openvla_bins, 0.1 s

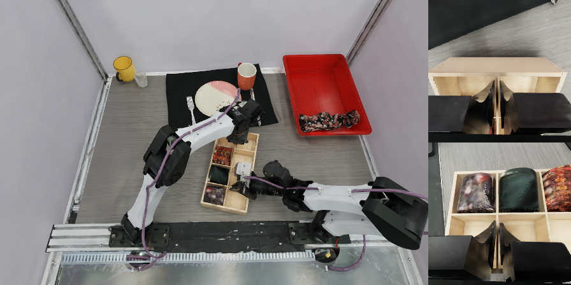R 68 159 884, -88 2 48, 22 -87 44, 3. L 90 -11 986, 11 5 99, 98 18 -12, 3. Camera 911, -2 -48 -87

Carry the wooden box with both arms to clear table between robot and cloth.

128 128 128 127 128 128 0 128 128 128 127 128 128 0
